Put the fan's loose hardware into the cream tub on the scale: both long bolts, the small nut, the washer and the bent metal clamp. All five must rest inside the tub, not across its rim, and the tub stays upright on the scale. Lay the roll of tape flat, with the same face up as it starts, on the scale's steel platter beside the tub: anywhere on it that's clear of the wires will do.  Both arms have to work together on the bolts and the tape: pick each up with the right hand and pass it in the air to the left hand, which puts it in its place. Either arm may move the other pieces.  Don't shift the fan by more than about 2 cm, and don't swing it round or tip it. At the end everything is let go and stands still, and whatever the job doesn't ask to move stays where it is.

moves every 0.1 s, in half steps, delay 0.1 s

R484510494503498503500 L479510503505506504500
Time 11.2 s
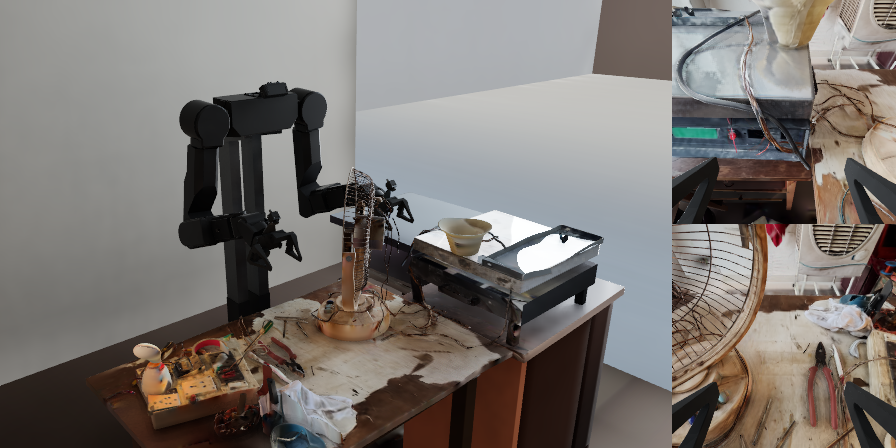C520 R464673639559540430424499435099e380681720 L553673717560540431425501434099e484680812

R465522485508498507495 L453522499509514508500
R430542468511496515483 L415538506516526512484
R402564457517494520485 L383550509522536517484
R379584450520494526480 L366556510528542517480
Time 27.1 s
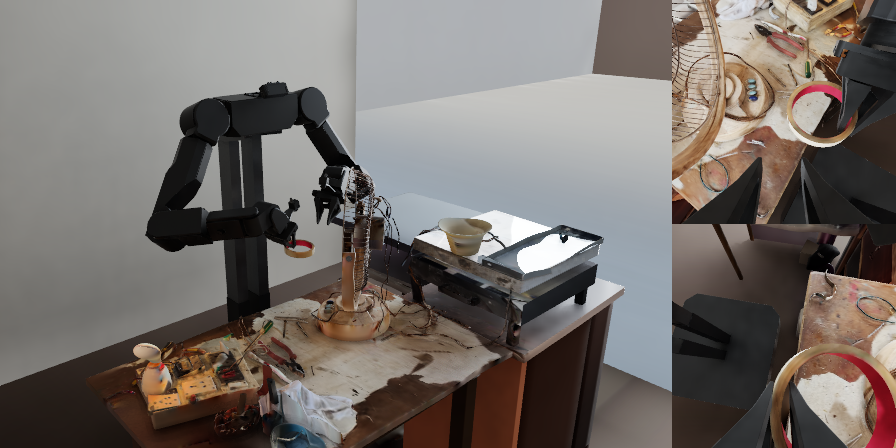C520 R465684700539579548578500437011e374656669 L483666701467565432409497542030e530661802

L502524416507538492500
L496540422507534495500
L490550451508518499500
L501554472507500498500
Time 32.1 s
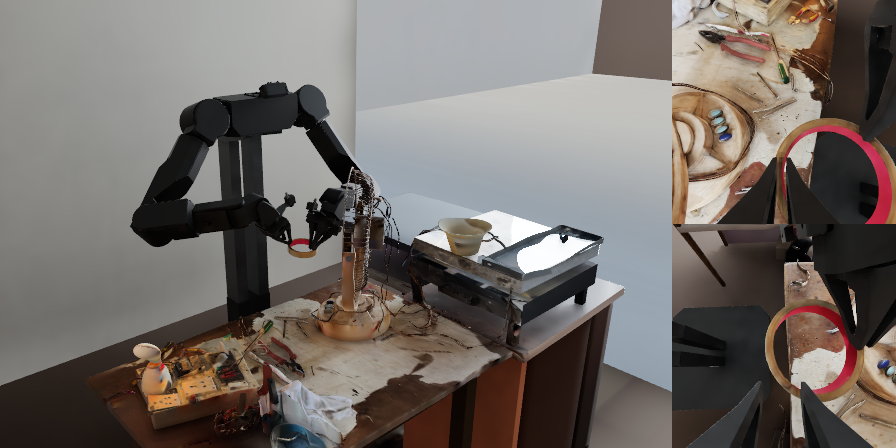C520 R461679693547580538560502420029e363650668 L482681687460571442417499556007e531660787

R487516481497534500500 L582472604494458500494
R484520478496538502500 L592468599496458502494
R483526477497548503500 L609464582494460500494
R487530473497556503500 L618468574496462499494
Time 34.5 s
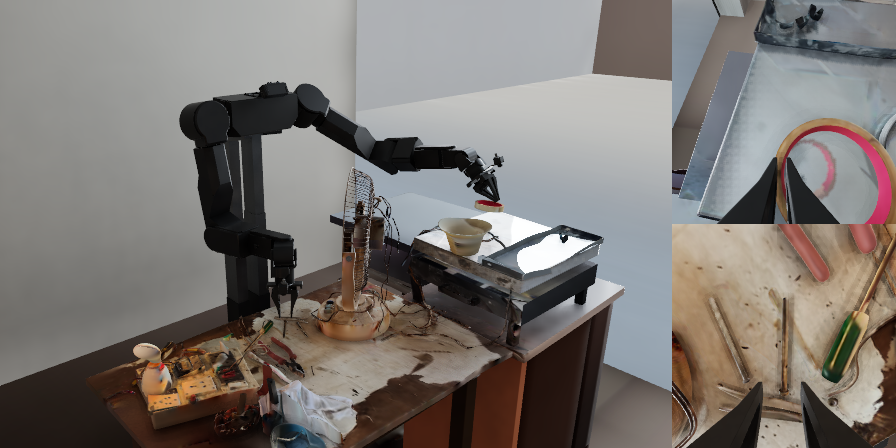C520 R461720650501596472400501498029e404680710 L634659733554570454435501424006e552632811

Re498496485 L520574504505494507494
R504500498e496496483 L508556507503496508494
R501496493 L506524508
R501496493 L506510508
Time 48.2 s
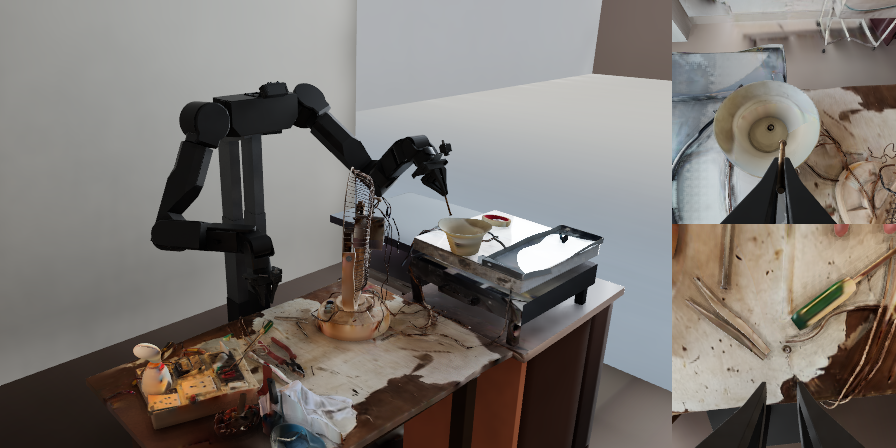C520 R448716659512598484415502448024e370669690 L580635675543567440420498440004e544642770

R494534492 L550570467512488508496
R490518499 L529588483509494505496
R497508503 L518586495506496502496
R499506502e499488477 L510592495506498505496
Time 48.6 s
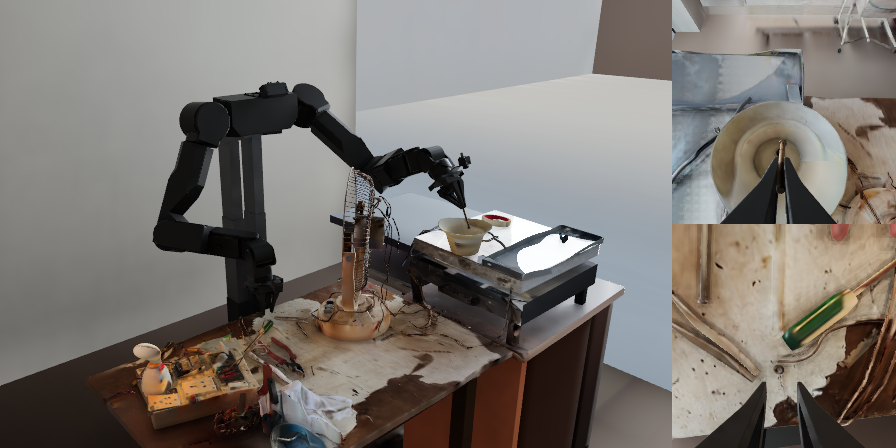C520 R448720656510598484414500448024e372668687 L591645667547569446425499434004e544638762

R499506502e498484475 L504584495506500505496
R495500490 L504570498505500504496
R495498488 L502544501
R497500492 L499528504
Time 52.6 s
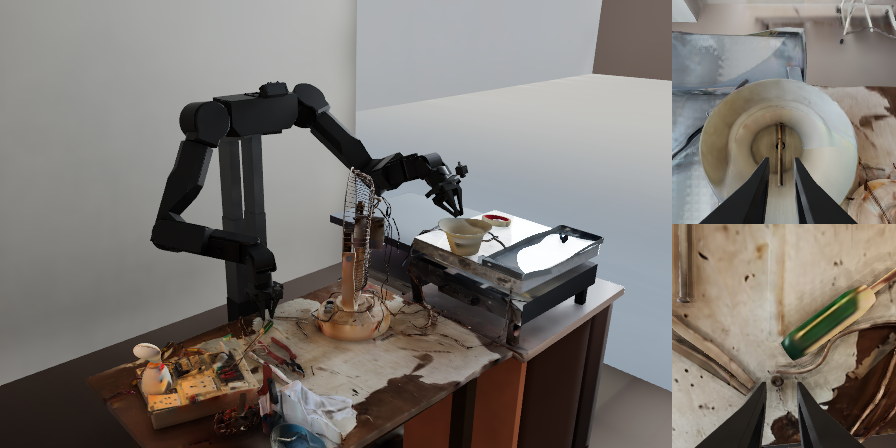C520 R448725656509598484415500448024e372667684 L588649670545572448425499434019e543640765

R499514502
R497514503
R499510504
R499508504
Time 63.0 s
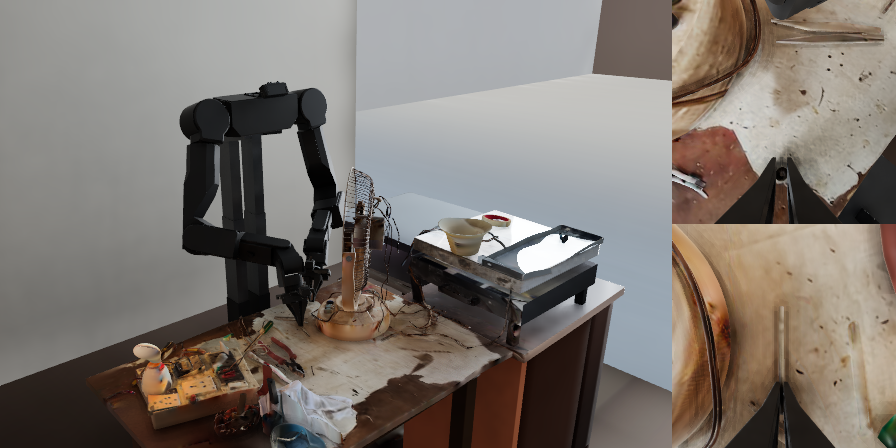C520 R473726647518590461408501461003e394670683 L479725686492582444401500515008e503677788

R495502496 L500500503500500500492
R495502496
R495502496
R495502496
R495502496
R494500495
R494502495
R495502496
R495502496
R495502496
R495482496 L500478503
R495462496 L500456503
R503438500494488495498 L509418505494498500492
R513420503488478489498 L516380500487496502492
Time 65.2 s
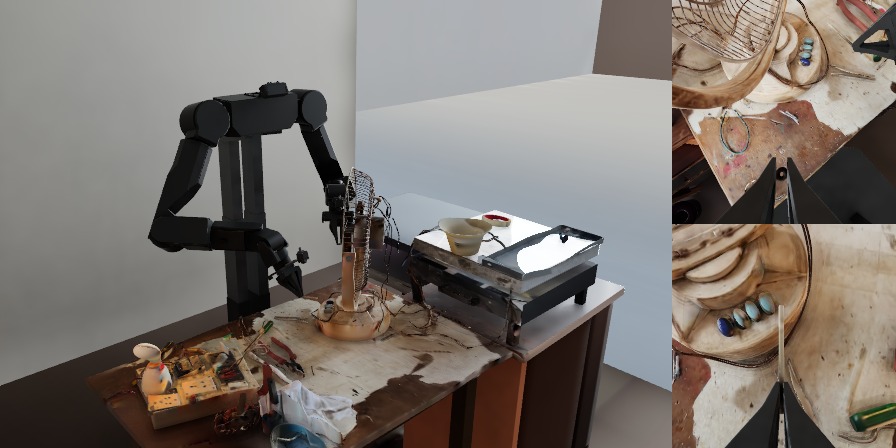C520 R473706658553580470444506418003e373661675 L504683709505572431400499492008e513671815

R499460544490450481498e451464483 L627404497486478495492
R500464545493450481498 L637406474485478492492
R501460535492452479498 L637410447487478494492
R499460534493452481498 L638432446495476496492
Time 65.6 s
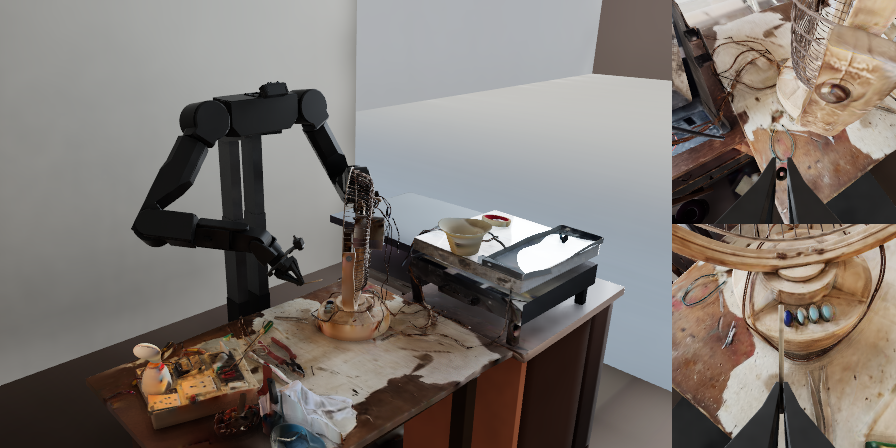C520 R474701668571570490479508403003e364654671 L527668709515567427402499479008e522665816

R504460535495450482498 L635434435498478499492
R506460529496450480498 L629432429499476502492
R504468525497454482498 L621428417502476504492
R500474524499454483498 L615432415505478507492
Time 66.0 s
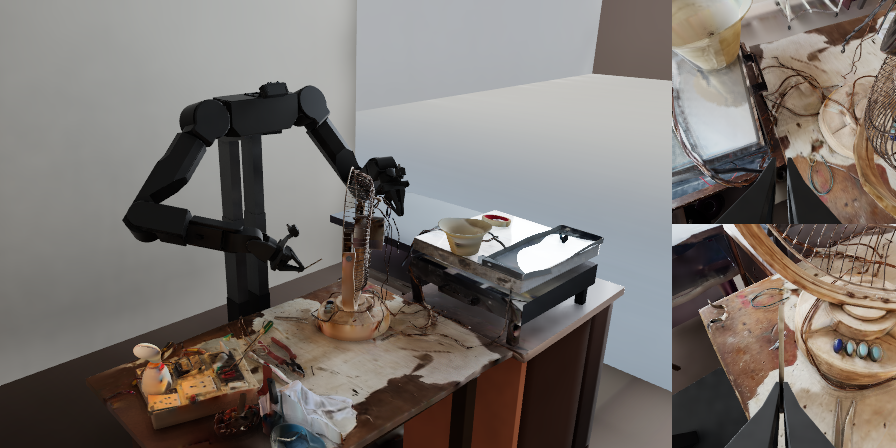C520 R474694679580557518517507402003e362646665 L552657698527569433407501464008e533658800

R502474528502452483498 L619442410513476509492
R503474521502454483498 L616460410524472515492
R504476520502456483498 L606482409534470525493e552384362
R506478524500458484498e543500482 L599498414540468530493e542362358
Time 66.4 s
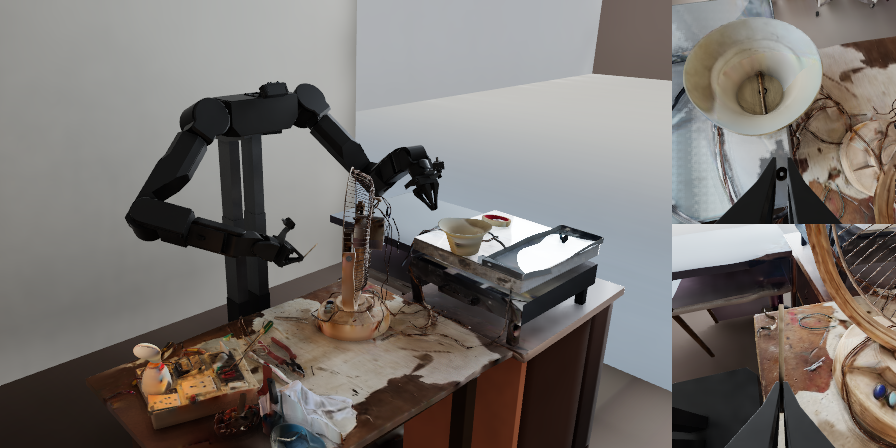C520 R473689687575545549552507415003e366642660 L574649682531580448415499448008e543645776

R512480526500462484498e546506487 L589528432537474525493
R514476523503466484498 L571556443530478524493
R512478511499474489498 L540576463518486516493
R510486506498480490498 L523578480511492509493
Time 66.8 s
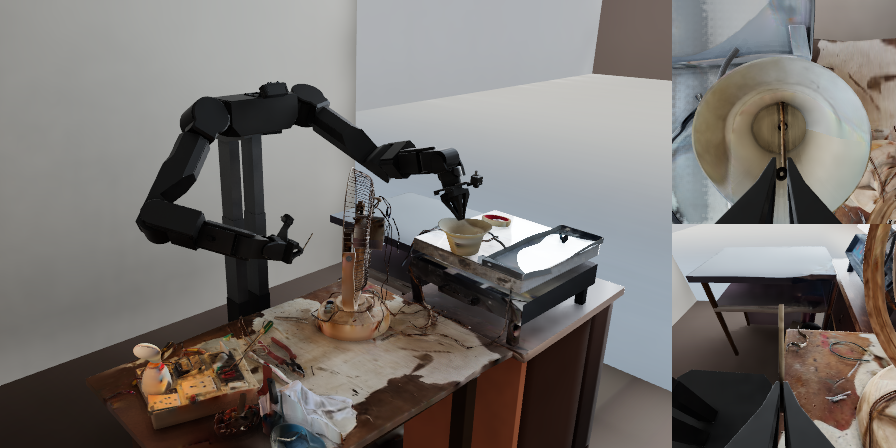C520 R474685693562535570574502433003e374643658 L591656668525593472424500435008e547625754

R503492508498488496498 L511560488503498505493
R507494501 L506542487
R506490500 L500508482499500502517
R506490500 L496488483499500502517
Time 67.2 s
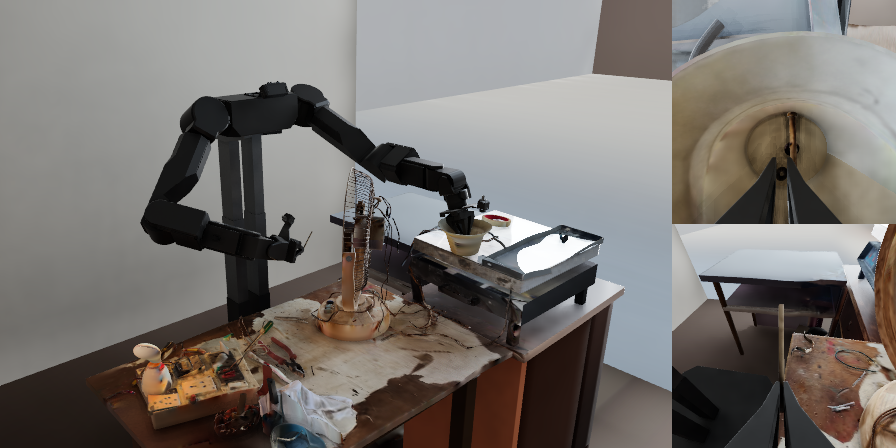C520 R473685694559534573577502437003e376643657 L593669668523594475425501434009e545623750

R504492498 L496474480496502499513
R506490500 L497474482
R503492500 L497476482
R502494501 L497476482
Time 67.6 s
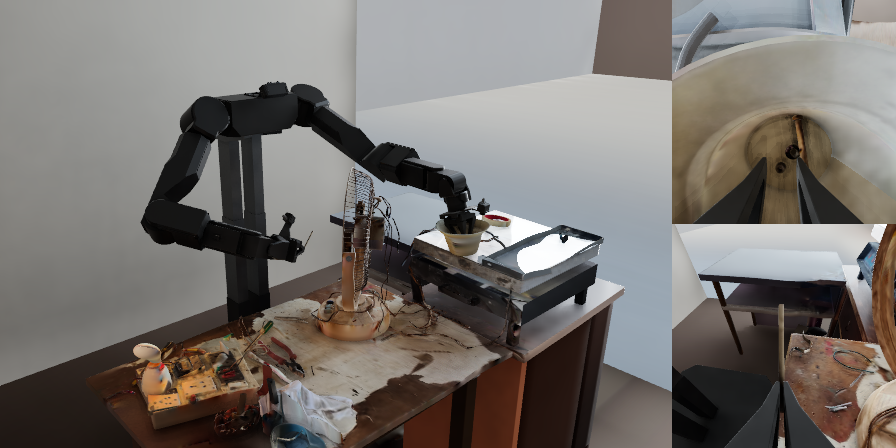C520 R474684694559534573578501437003e377642656 L593669668522594476425501434023e544623749

L496480486
L498490493
L500498497
hold
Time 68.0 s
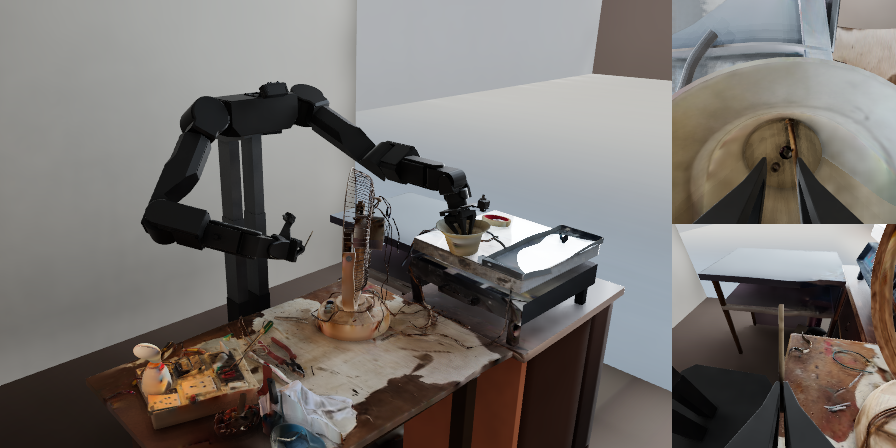C520 R474684693559535573578501437003e377642656 L593667666522594474425500434023e544622748

hold
hold
hold
L496476505
L491454508
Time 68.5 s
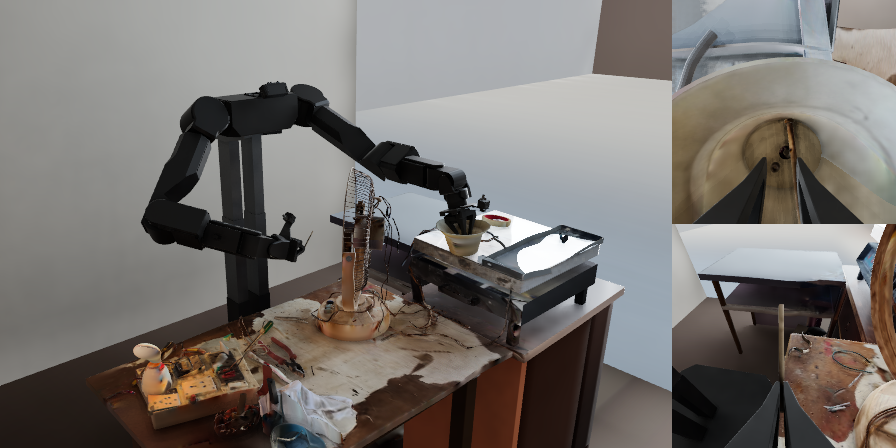C520 R474684693559535573578501437003e377642656 L592667667522594475425500434023e545622749

L481416513490506494500
L478398528485508490500
L467422538472522481500
L451452537460532476500
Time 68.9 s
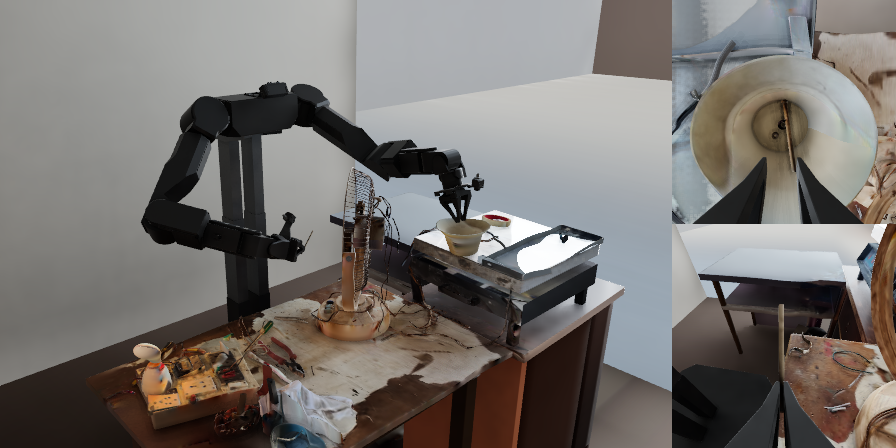C520 R474684694559535573578501437003e377642656 L588651670524592469422499437023e547625757

L434482554459538474500e508582637
L425490562456542475500e501572644
L412498579463544475500
L387516590469546484500
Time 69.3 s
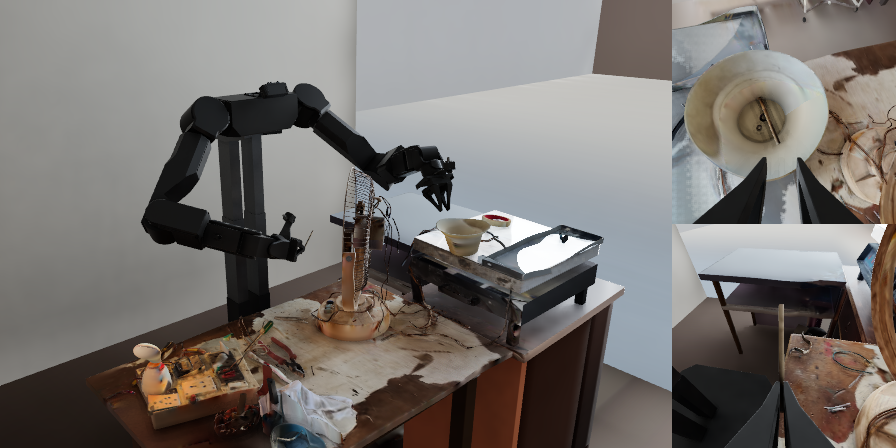C520 R474684694559535573578501437003e377642656 L576648679524574437408497462023e548639781

L381522593475542489505
L386524597481540494505
L384520590483540495500
L385526591488538495500
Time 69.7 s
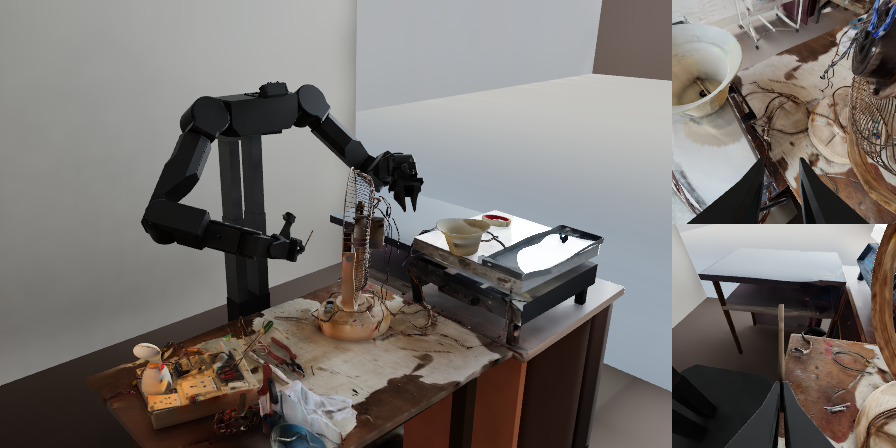C520 R474684694559535573578501437003e377642656 L552654695504560420400498493027e543648807

L378530582489540498500
L374528571489540501500
L367530554490540502500e465514552
L361530540490542502500e465522531
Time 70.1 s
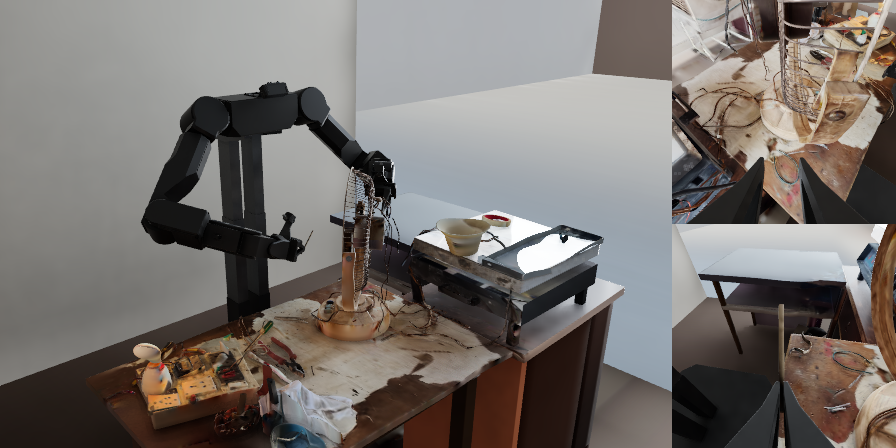C520 R474684694559535573578501437003e377642656 L524661710477552418404499527027e536650824

L358532516489542504506
L353532501489544504506
L362534485492540506500
L375536476493534508500
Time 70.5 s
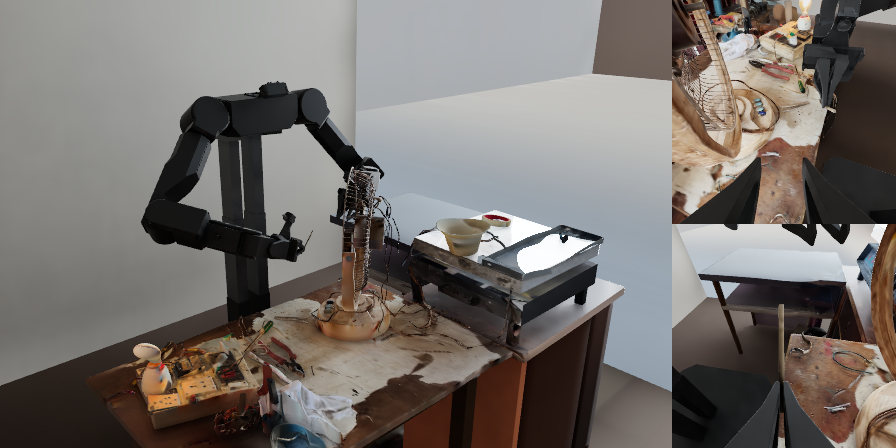C520 R474684694559535573578501437003e377642656 L500666711455546424414501551032e531655823

L410538461496520505500
L442536451499508502500
L466530457
L475526465
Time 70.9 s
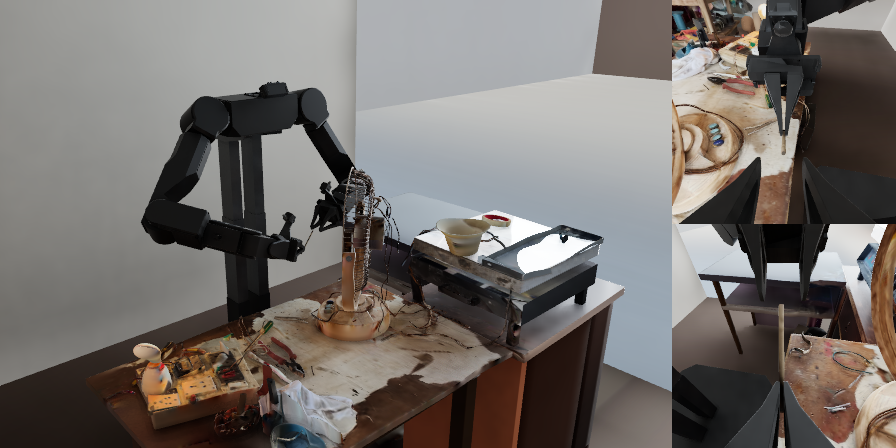C520 R474684694559535573578501437003e377642656 L482672704443541429422500563032e525664812

L490518481
L498508493
L506506500
L506506500
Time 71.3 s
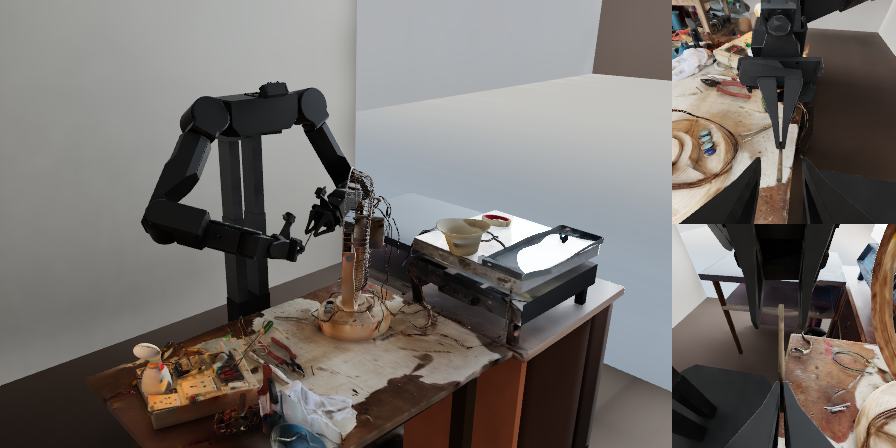C520 R474684694559535573578501437003e377642656 L478674700442541430423500563032e523666808

L506506500
L506506500
L506504500
L504504501
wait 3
L497504497
L494510495
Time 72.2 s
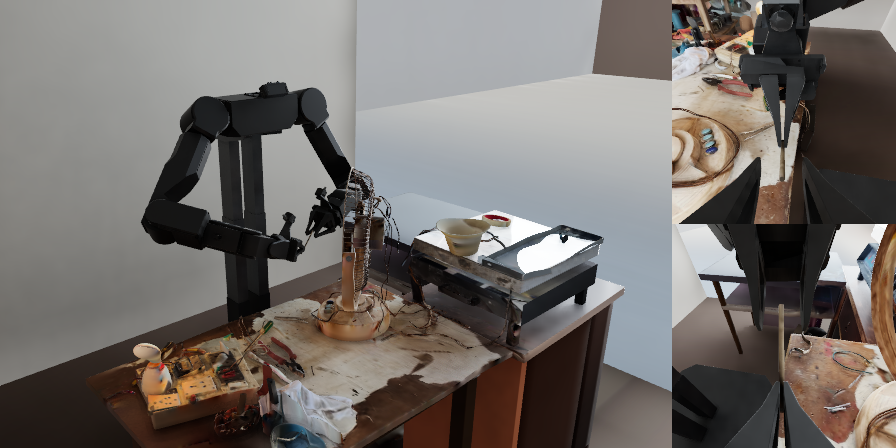C520 R474684694559535573578501437003e377642656 L479675700443542429422500563032e523666808

L492510493
L487506494
L490502496502500501485
L494502498502500501485
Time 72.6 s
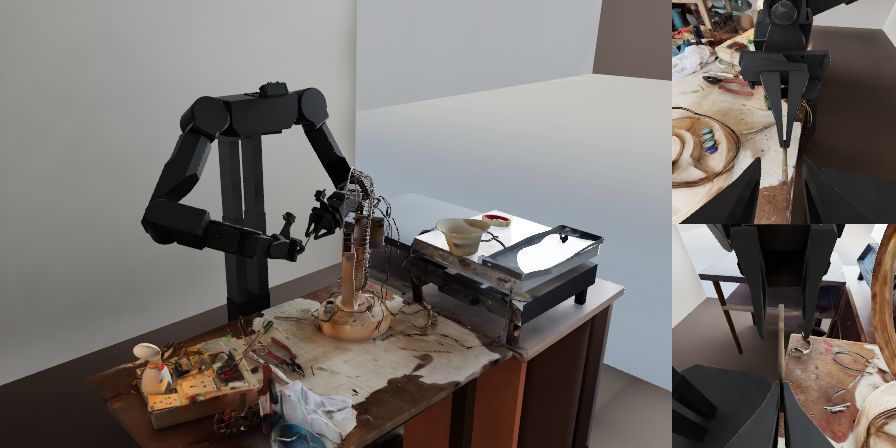C520 R474684694559535573578501437003e377642656 L479676699444542429422501562029e523667807

L493500499500502503475
L493500499500502503484
L496500499
L496500499
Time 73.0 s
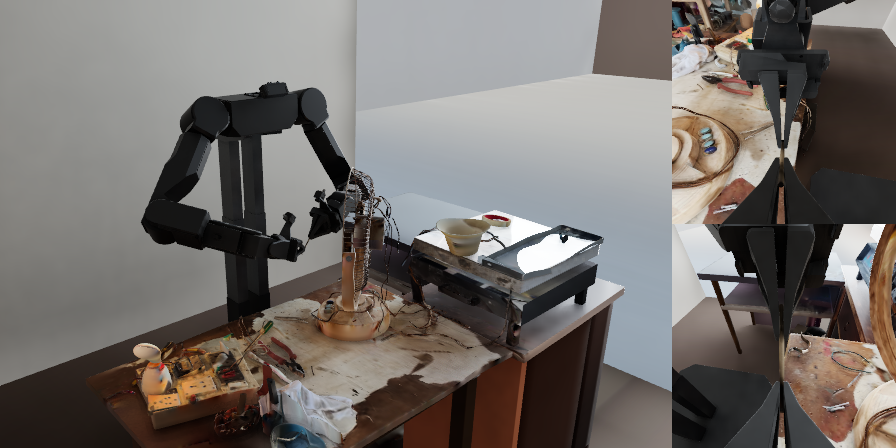C520 R474684693559535573577500437003e377642656 L478677699443542429422500563003e522667807

L497500497
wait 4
R500500503501500498522
R500500503501500498522
R502502501500500500516
R500502500
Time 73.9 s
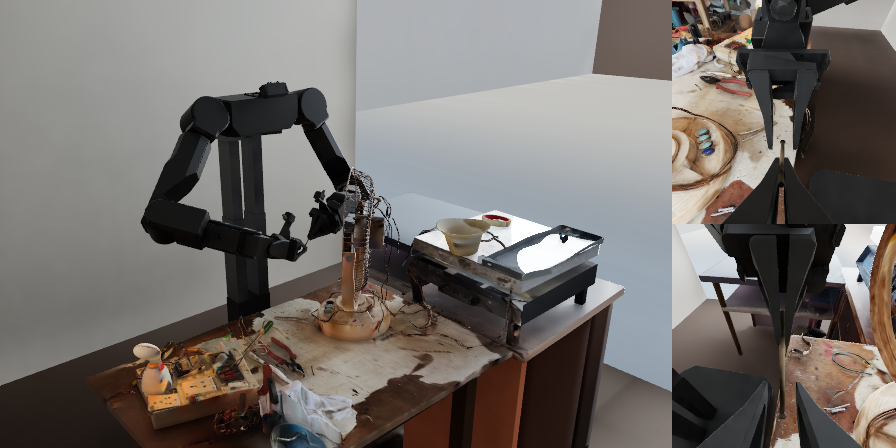C520 R474683694559534573578501437023e377642656 L478677699443542430422499563003e522667806

hold
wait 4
R488494484
R474488469
R452476437 L509486514
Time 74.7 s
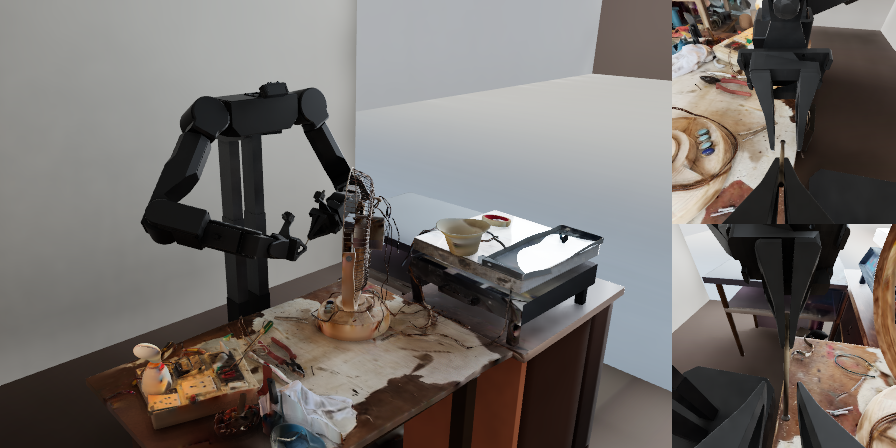C520 R473683694558533575579501438023e376641656 L478677699443542430422499563003e522667807

R436462409496504502500 L522472527501498498497
R434454397493506499500 L560464544504480493497
R433454401494506500500 L589458554508462491497
R450468424496506502500 L601464564512452492497
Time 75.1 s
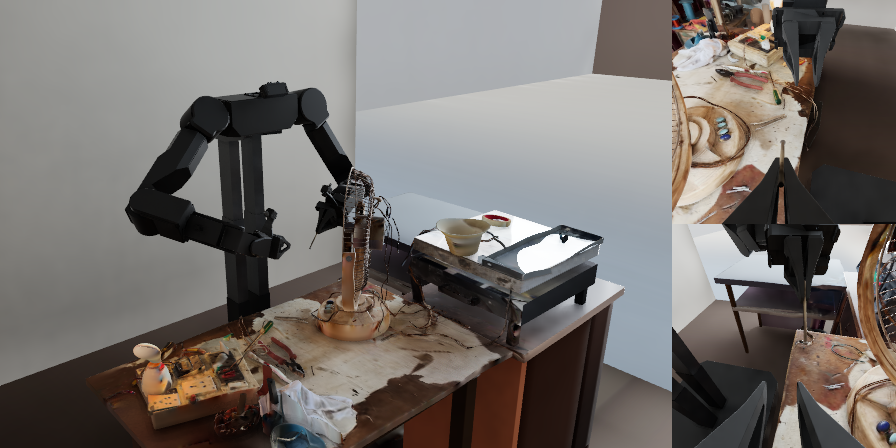C520 R460676681557532576580501440023e367632653 L487672703452546426416499554003e525664813

R468476440494506500500 L603466564512446492497
R488486465 L612456548510446495497
R497494479 L616452535508448494497
R499498483e499478492 L621446513504448495497
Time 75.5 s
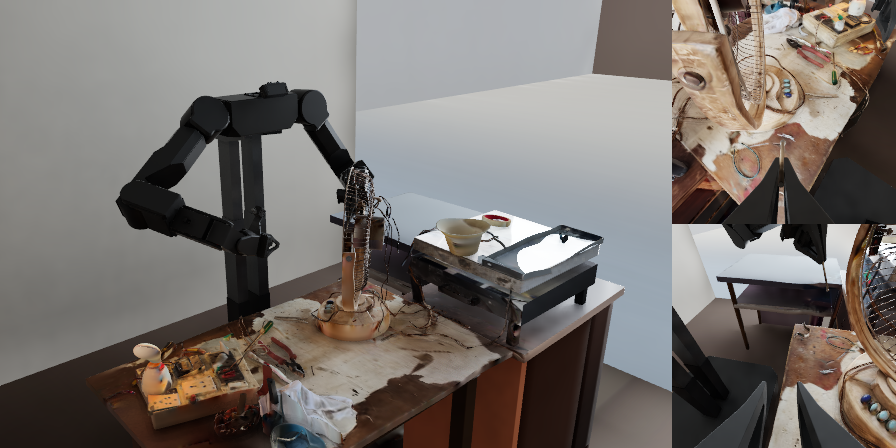C520 R454672674557533575579501439023e363627652 L515665714490557419401498511003e525659827

R499496483e499474489 L620442499501452496497
R492500488 L622436476498456496497
R494500492 L622426458495458496497
R498500493 L618434447497460497497
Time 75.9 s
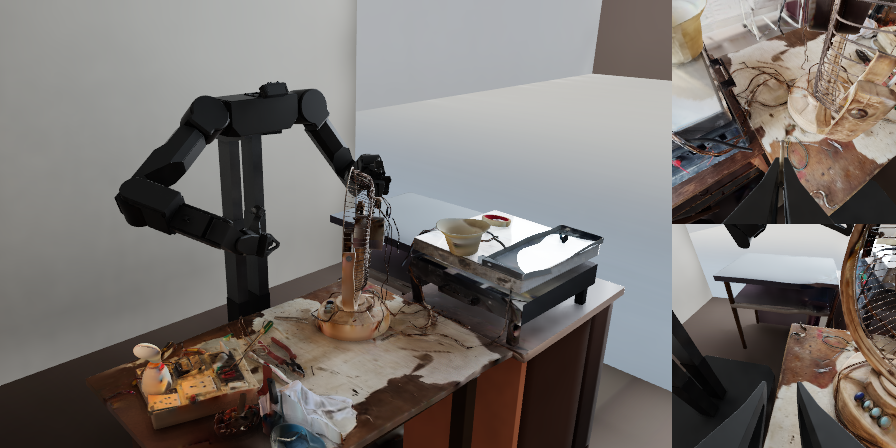C520 R455671672558533574579500438023e363625651 L536655713515559421402500482003e527659822

R498502496 L617440443500462500497e536498396
R500500494 L612448430503466503497
Re502482491 L610456421506468505497
Re505482491 L609474412511470509497
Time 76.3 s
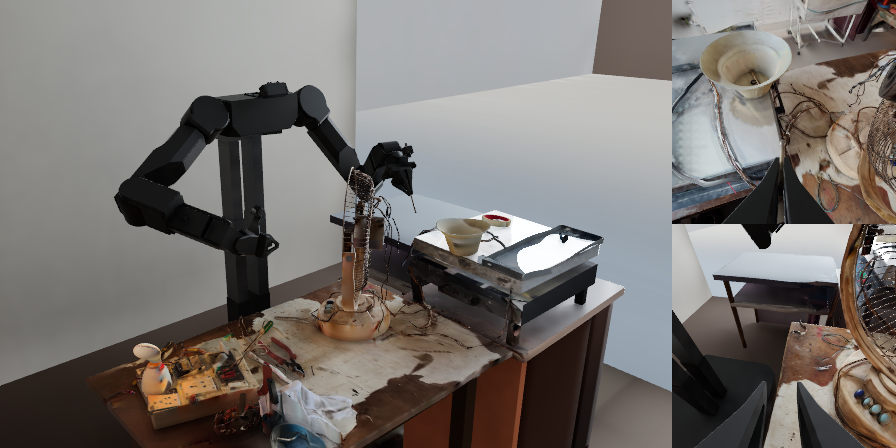C520 R454672672559534573578500438023e363624651 L559642701535559427410500456003e535657801

L603488404512474511497
L599500406516476512497e541430390
L597506407519476512497e536420393
L584526422516480509497
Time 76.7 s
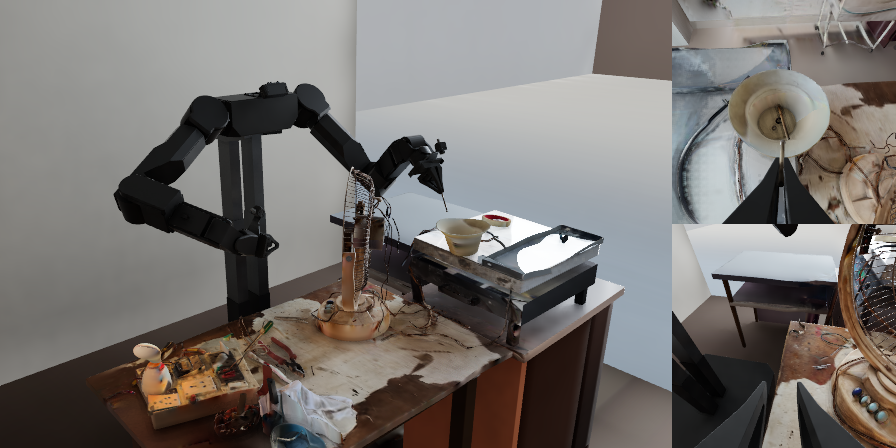C520 R454671671559534573578500437023e363622650 L579636682543566438419498441003e543646778

L569552433513484509497
L543584463512490508497
L524598484510494506497
L512592492507498504497
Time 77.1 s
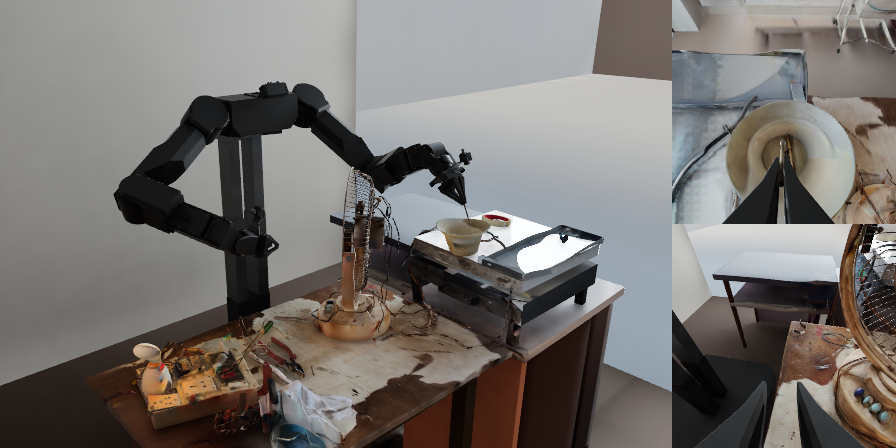C520 R454672672559534573578500438023e363622650 L592643670546569445425498434003e545638765

Re502486494 L505598494507498504497
Re502486494 L501592496507498504497
R496500499 L498578496507500504497
L498550499506500502517
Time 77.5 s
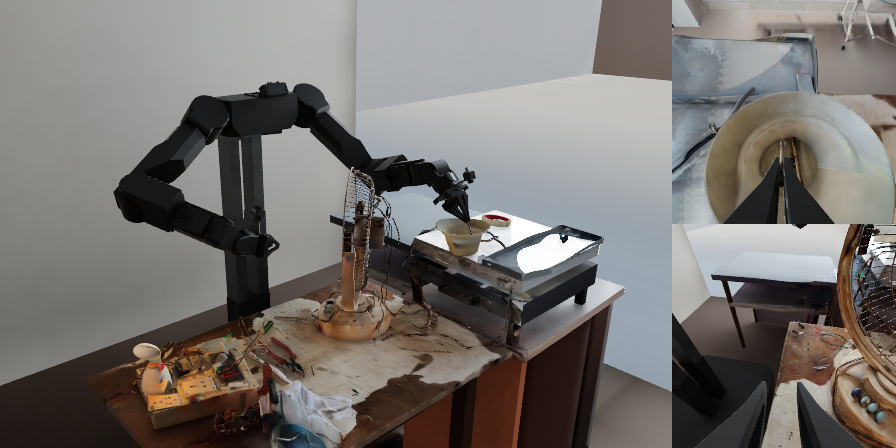C520 R454671671559534573578500437023e364621650 L594654668547570446425499434003e543640764

L496532502505500504517
L493522502503502503514
L495522503
L495522503
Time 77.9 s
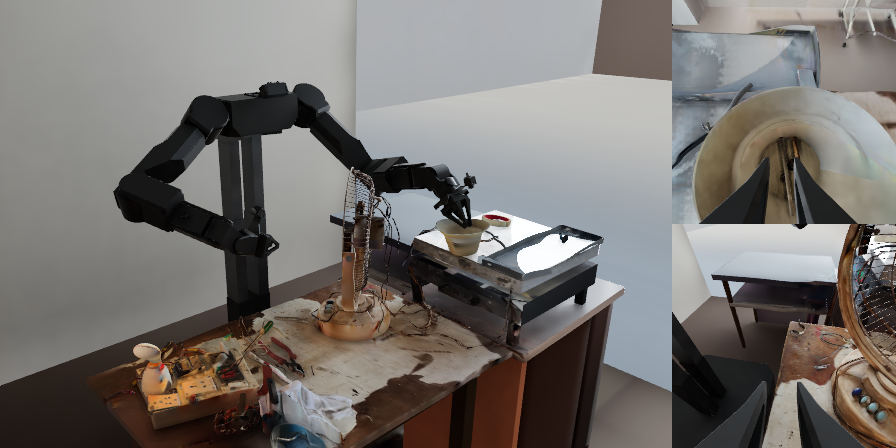C520 R454671671559534573578500437023e363621650 L594656668546571446425499434019e542641763

L496522505
L495518503
L496510502
L498504499
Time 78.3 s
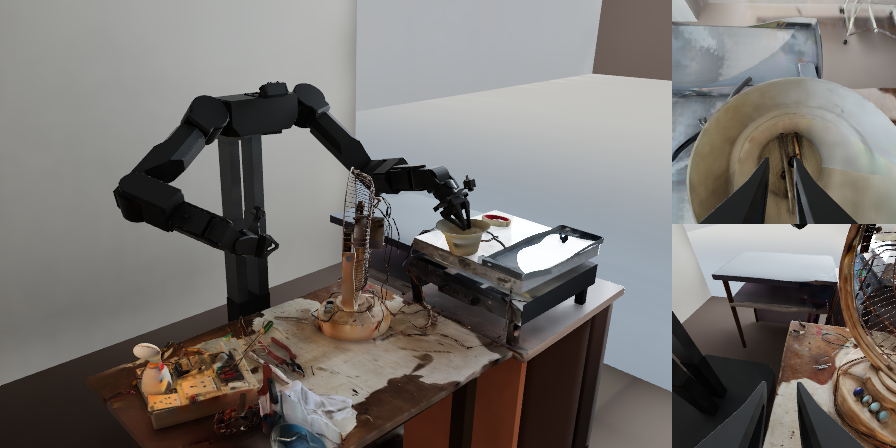C520 R454672671559534573578500437023e363621650 L594659668546572447425499434019e542641764

hold
hold
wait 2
L492478506
L487456512
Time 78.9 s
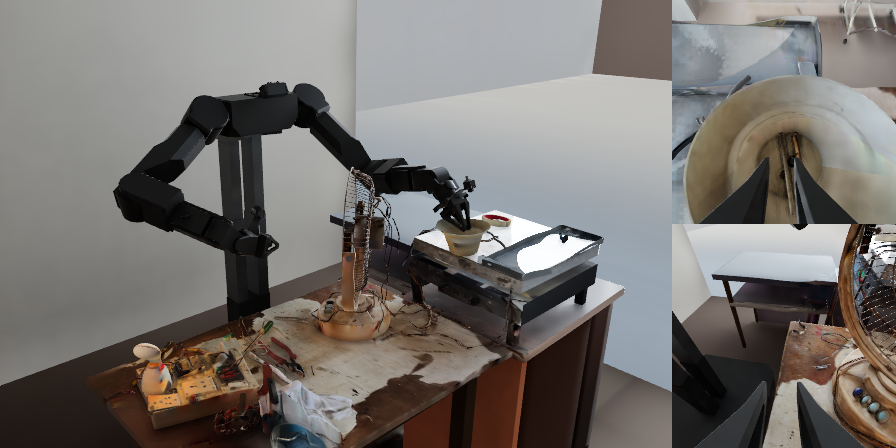C520 R454672671559534573578500437023e363620650 L593659669545573448425499434019e542642764

L465430533494506495500
L448416556491512489500
L426448579488520487500
L408478584484526488500
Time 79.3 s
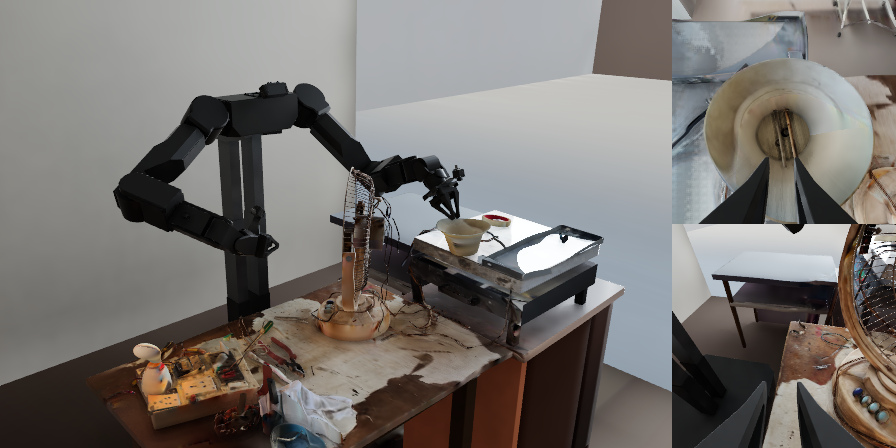C520 R454672671559534573578500437023e363620650 L584652676542572445421499438019e542645772

L398518586491528492500
L401538583497528495500
L404550576501526498500
L410560575506522500500
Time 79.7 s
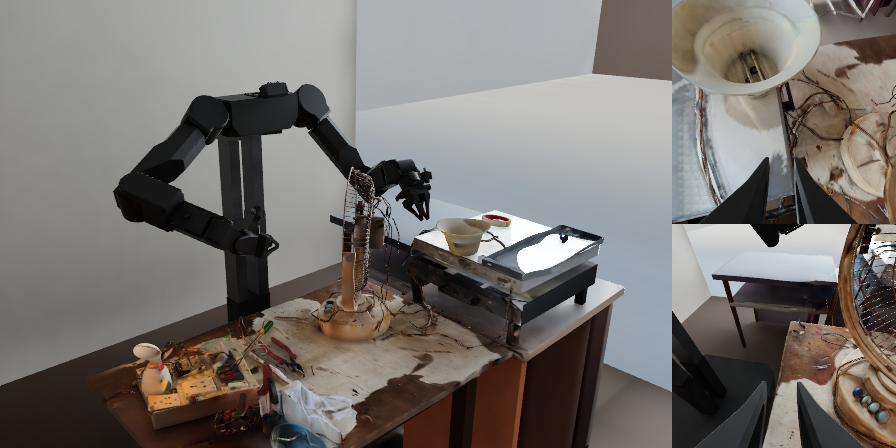C520 R454672671559534573578500437023e363620650 L564661692531571437411499455019e536656794

L411568574510522501500
L410574573516524503500
L410576573519524503505
L408578571520524504505
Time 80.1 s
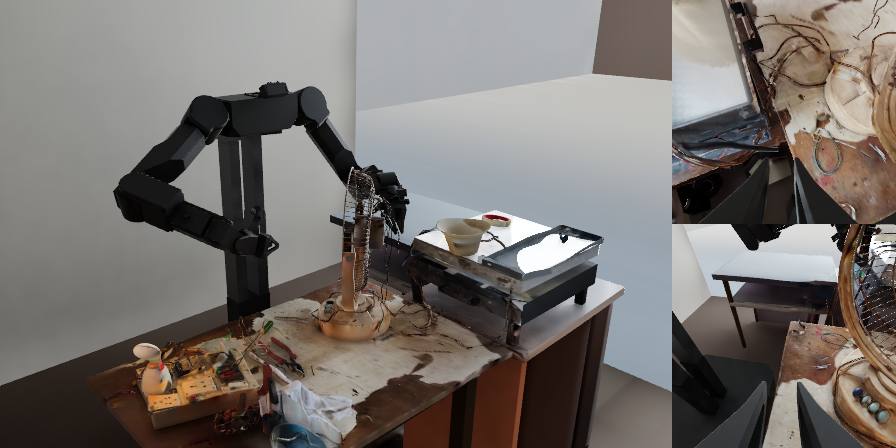C520 R454672671559534573578500437023e363620650 L547678707519578440405499469020e530661811

L410582570523524504500
L412582570527524502500
L419582559530524502500
L424582550530522502500
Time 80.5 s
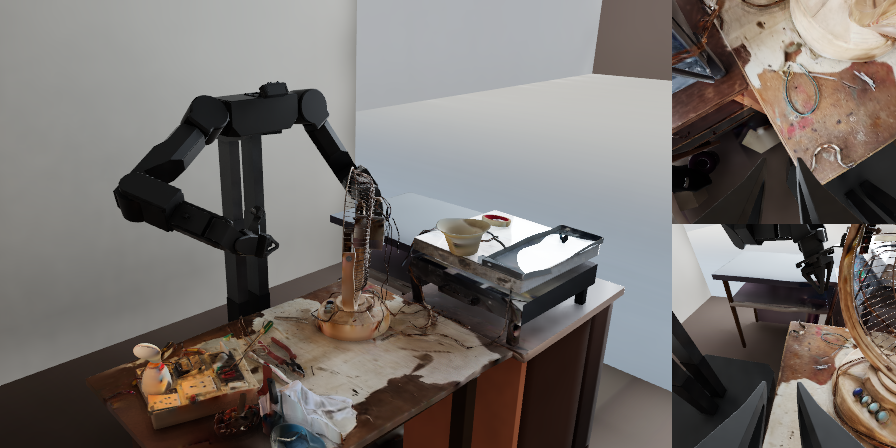C520 R454672671559534573578500437023e363620650 L528697720506589454401499485023e525661820

L446580522524516500500
L460584503521512500500
L481570488511506499500
L502552486
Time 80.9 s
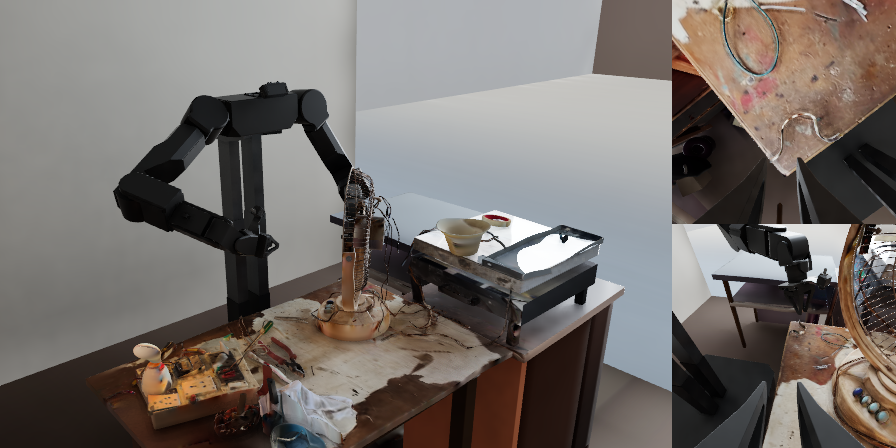C520 R454672671559534573578500437023e363620650 L514715724499595469400498497023e522664819

L519522490
L518504492
L511492491
L511492491
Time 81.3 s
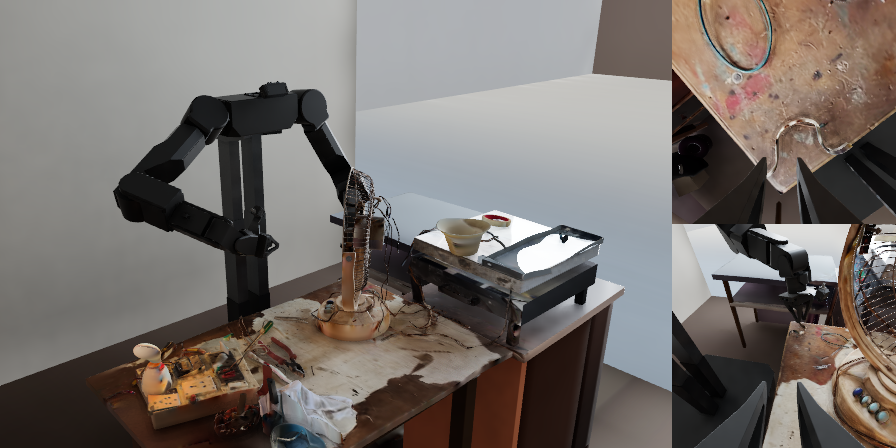C520 R454672671559534573578500437023e363620650 L516719724499595470400498496023e521665817

L511492491
L511492491
L508494494
L504498498
hold
